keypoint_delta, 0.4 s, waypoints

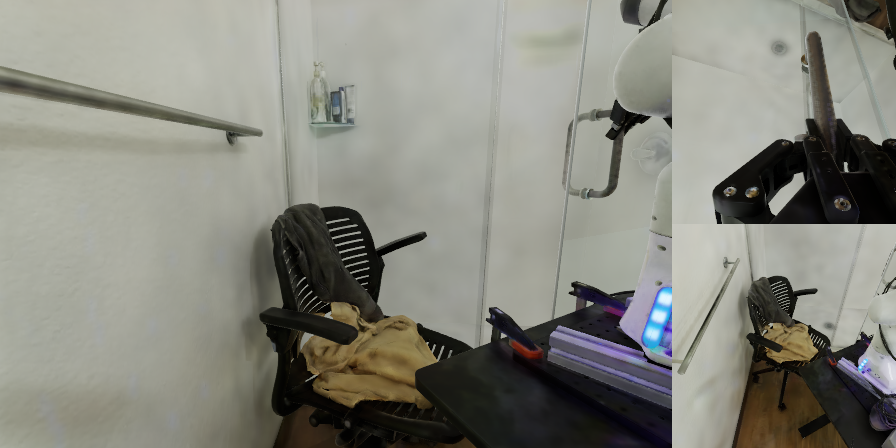R 691 -24 823, -14 83 54, -96 1 -27, 20. Camera 396, -1 21 98, 100 4 0

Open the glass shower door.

R505500494478500495518500505
